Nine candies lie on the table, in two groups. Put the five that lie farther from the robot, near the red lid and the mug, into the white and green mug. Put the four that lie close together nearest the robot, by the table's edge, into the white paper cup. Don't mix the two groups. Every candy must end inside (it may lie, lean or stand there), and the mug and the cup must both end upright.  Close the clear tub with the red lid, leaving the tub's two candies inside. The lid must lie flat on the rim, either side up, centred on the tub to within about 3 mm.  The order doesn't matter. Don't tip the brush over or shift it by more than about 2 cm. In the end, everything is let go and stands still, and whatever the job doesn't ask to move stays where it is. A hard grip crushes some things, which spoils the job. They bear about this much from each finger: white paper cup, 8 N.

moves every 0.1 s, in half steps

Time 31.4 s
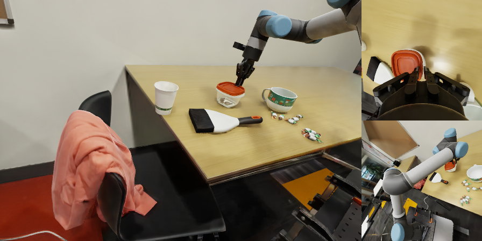C531 R582582486484598486572521566014

R501486502
R501474502
R501464502
R499460503503498498500
R500460504509484492500
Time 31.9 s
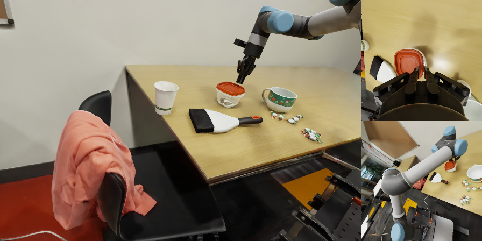C531 R582578486485598486572520567014

R500460504518472487500
R502462503521462484500
R499462503522462483500
R499468503518470487500
R498474501514478492500
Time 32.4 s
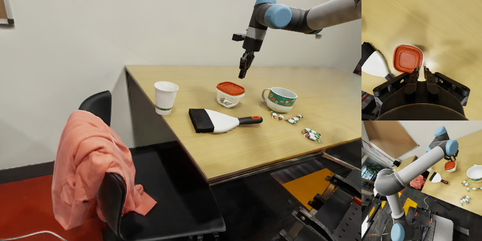C531 R583572487499600498554503584014

R497482499507488496500
R496486500503494498500
R496490500
R497490499
R498490501
R498490501
